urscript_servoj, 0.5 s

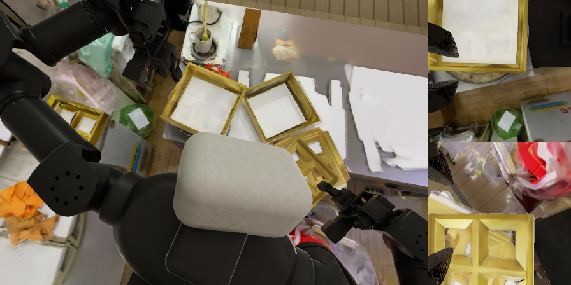R joints 58 -63 -44 -130 41 -44 72, 228 -401 113, 13 -5 -99, 41 91 0, 92. L joints -99 73 -94 -103 -1 -58 -89, 371 313 266, 0 0 -100, 1 100 0, 35. Camera 91 21 911, 19 8 -98, 40 -92 0
servoj([1.0052, -1.1010, -0.7684, -2.2721, 0.7228, -0.7606, 1.2500]) # right
rq_move(0) # right
servoj([-1.7260, 1.2711, -1.6355, -1.8018, -0.0113, -1.0120, -1.5543]) # left
rq_move(158) # left

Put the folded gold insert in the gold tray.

servoj([1.0082, -1.0907, -0.6926, -2.2579, 0.8233, -0.7318, 1.1874]) # right
rq_move(169) # right
rq_move(155) # left
